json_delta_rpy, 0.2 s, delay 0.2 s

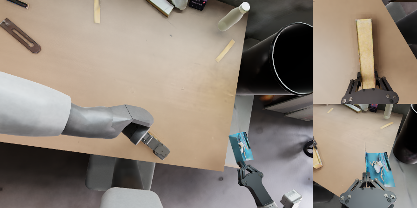R 193 -378 163, 76 41 -51, 47 -88 -1, 2. L 236 -6 23, -13 -22 -97, -86 51 0, 32. Camera 308 80 699, 7 -19 -98, 19 -96 20

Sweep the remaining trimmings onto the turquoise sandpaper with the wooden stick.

{"right": {"position": {"x": 39.7, "y": -33.2, "z": 18.3}, "rotation": {"roll": -0.1, "pitch": 0.4, "yaw": -11.8}, "grip": 0.00}, "left": {"grip": 0.00}}
